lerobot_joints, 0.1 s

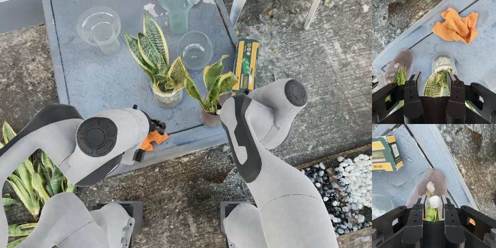R joints -15 -28 19 -157 36 136 37, 401 -211 535, 18 27 -95, -96 26 -11, 21. L joints -52 -51 13 -153 22 122 104, 320 74 683, 35 -12 -93, 33 95 0, 42. Camera 113 -47 1406, 26 2 -96, 0 -100 -2
{"right_j1.pos": -15.2, "right_j2.pos": -28.5, "right_j3.pos": 19.1, "right_j4.pos": -157.4, "right_j5.pos": 35.9, "right_j6.pos": 136.0, "right_j7.pos": 37.1, "right_grip.pos": 25, "left_j1.pos": -52.1, "left_j2.pos": -51.3, "left_j3.pos": 13.4, "left_j4.pos": -153.3, "left_j5.pos": 22.4, "left_j6.pos": 121.9, "left_j7.pos": 103.7, "left_grip.pos": 49}

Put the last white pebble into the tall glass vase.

{"right_j1.pos": -14.3, "right_j2.pos": -23.9, "right_j3.pos": 20.9, "right_j4.pos": -154.3, "right_j5.pos": 38.2, "right_j6.pos": 139.4, "right_j7.pos": 39.1, "right_grip.pos": 0, "left_j1.pos": -52.1, "left_j2.pos": -51.3, "left_j3.pos": 13.4, "left_j4.pos": -153.3, "left_j5.pos": 22.4, "left_j6.pos": 121.9, "left_j7.pos": 103.7, "left_grip.pos": 49}
